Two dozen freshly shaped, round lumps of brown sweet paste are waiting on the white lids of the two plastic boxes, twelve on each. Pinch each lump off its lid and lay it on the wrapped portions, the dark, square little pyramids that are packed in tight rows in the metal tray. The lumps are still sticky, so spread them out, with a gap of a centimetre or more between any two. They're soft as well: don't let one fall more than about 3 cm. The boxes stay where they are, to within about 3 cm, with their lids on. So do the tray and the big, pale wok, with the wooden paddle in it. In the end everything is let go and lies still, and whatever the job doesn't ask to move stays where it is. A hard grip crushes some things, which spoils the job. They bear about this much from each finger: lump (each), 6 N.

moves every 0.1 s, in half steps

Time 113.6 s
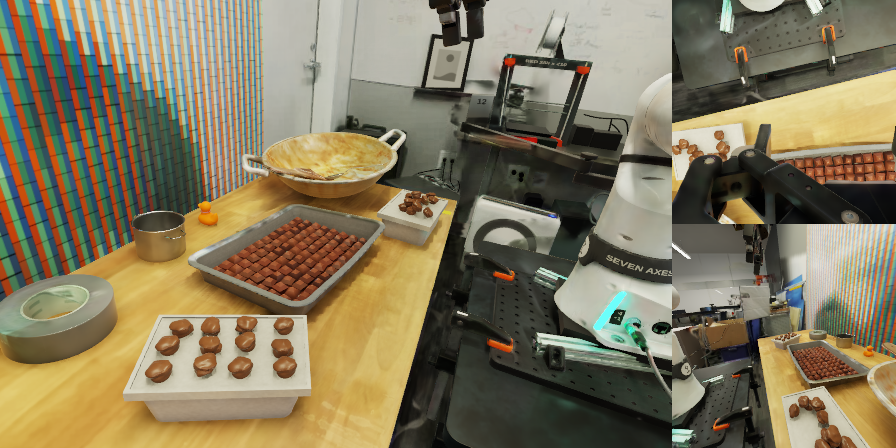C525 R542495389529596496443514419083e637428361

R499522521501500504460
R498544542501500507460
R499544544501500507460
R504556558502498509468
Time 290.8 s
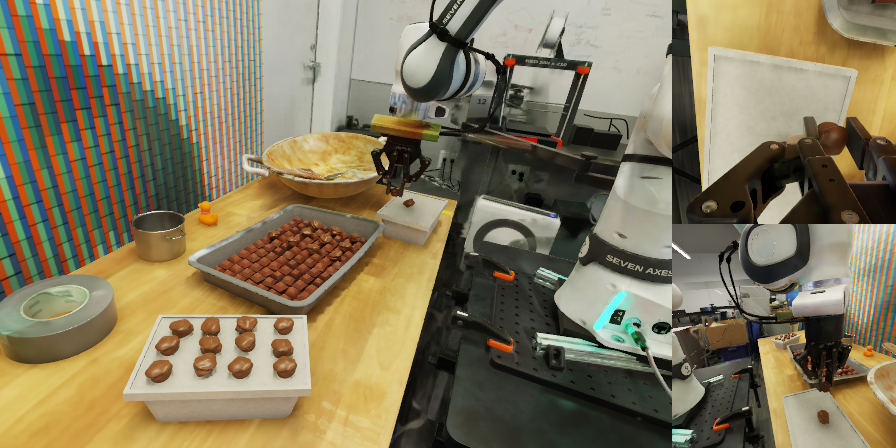C525 R538573455499600501405499530023e598429393

R419508474499482498500
R412508472499484498500
R429508477499488498500
R428508475496488498500
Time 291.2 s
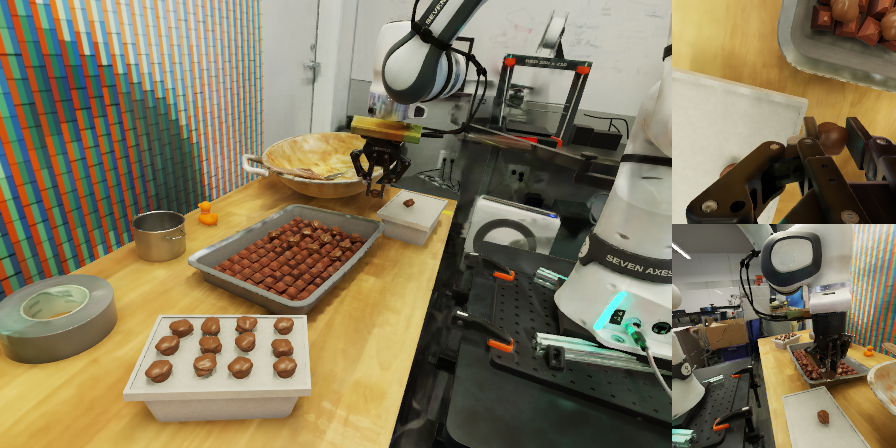C525 R526574452499600502402498522023e593431394

R425506472496486498500
R415506469495486496500
R431504473495488496500
R428506472495488496500
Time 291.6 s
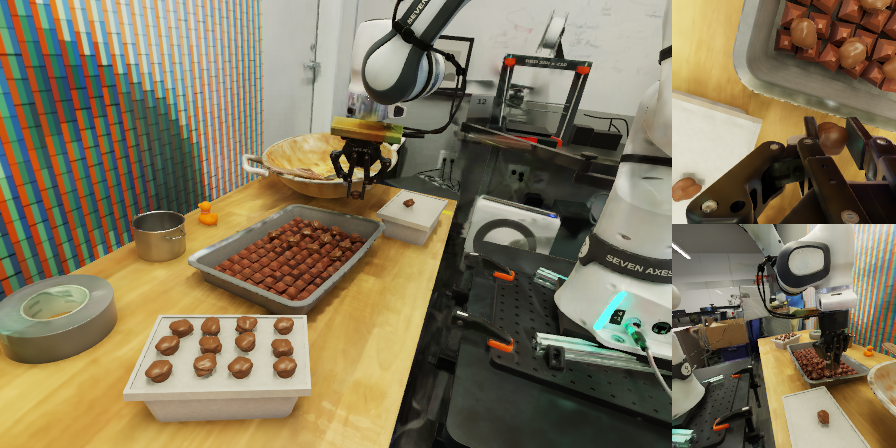C525 R515574448499600502401499514023e588433394

R425508472496488498500
R415508469498486497500
R431508473496488495500
R428508472496488495500
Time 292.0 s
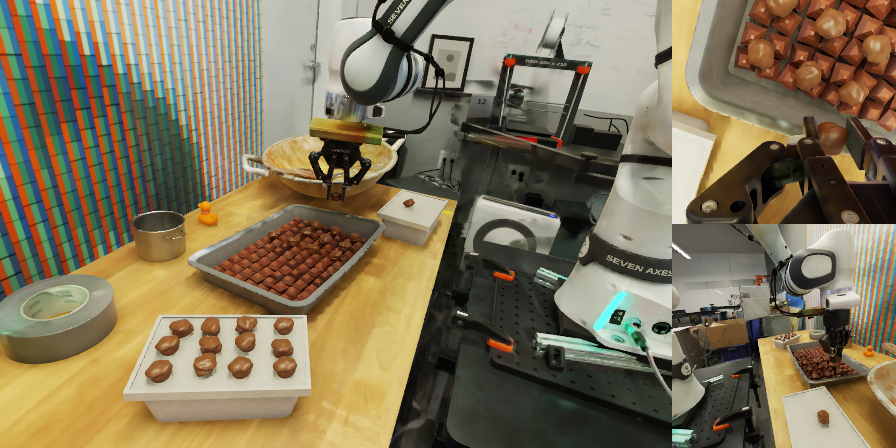C525 R504575444498600501400498507023e582436395

R424508473496486495500
R415506472498484497500
R432506477498488497500
R432516477496486495500
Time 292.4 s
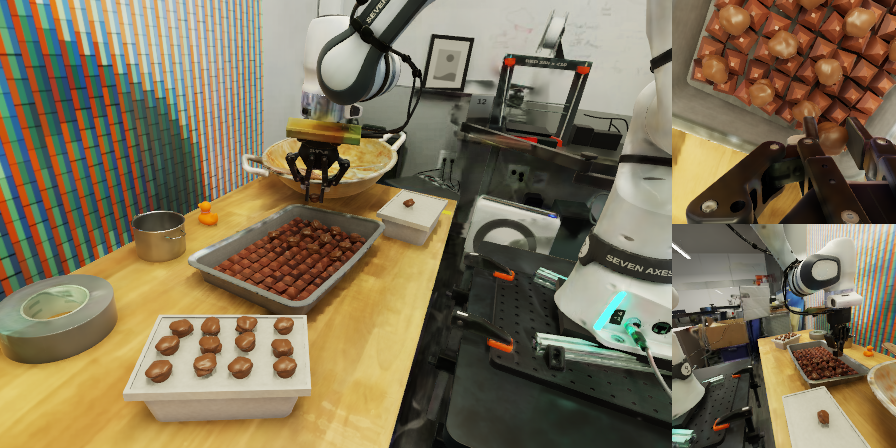C525 R492575440498600501400498501023e576439395

R430524478498484494500
R423530476498482494500
R437528481499484496500
R453540488499490496500
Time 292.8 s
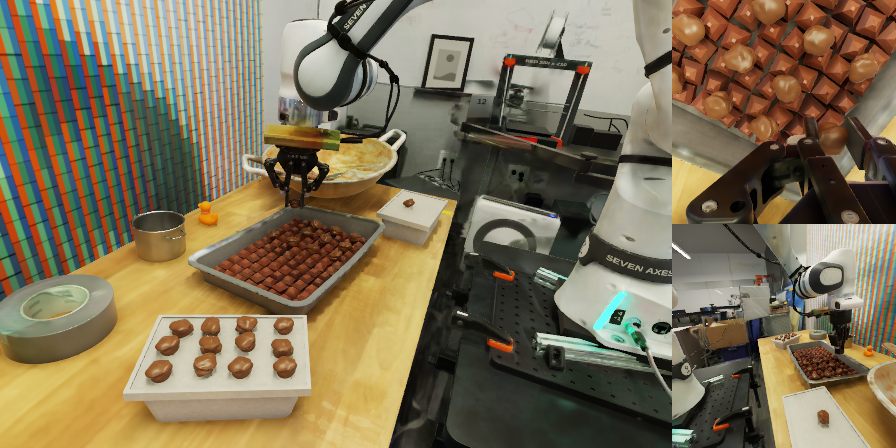C525 R483578437498600501400498495023e571443396

R470548498499494498500
R480550503
R482548506
R484536505
